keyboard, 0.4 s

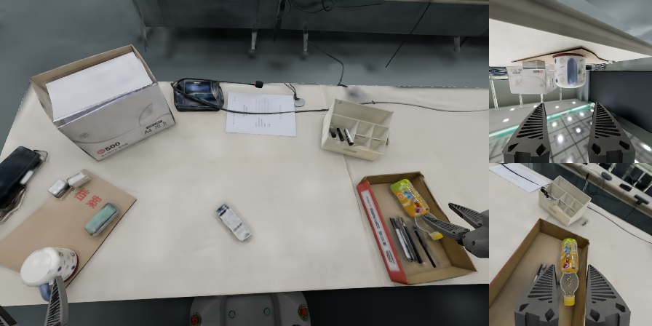R 637 641 137, 2 79 61, 89 -29 35, 78. L -493 626 -74, -49 -7 87, -87 0 -49, 119. Camera 760, 4 91 42, 100 -5 0

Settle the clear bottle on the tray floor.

R> a1
